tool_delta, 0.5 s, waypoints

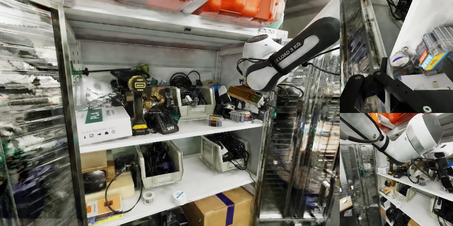R 384 154 768, 26 84 48, -61 -24 75, 79. Camera 541, 0 21 98, 100 -1 0

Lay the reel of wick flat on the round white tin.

R480468539485518506501
